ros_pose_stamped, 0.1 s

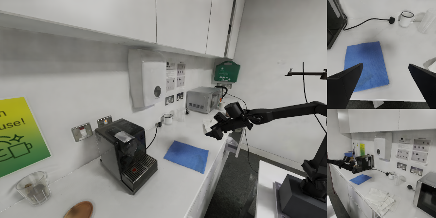R 465 65 176, 79 -1 -61, 1 -100 2, 86. Camera 306 702 546, 59 -72 -36, -77 -63 0
pose: {position: {x: 0.4649, y: 0.0654, z: 0.1758}, orientation: {x: 0.896, y: 0.009, z: 0.443, w: 0.009}}
gripper: {position: 0.0860}

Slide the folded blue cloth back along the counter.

pose: {position: {x: 0.4939, y: 0.1023, z: 0.1237}, orientation: {x: 0.888, y: 0.009, z: 0.459, w: 0.009}}
